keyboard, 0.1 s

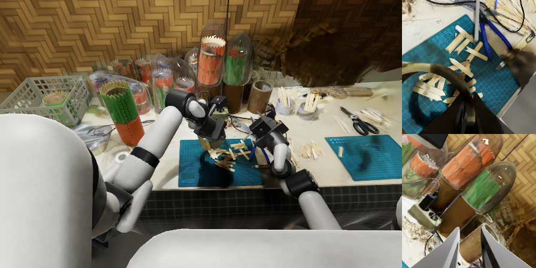R 186 422 497, -35 -9 93, 69 -70 20, 22. L 79 499 480, 57 78 25, 72 -33 -61, 10. Base. Camera 630, 1 71 70, 100 -1 0

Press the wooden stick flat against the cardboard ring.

L> a7 f7 s6 i1 e1 j2 x10
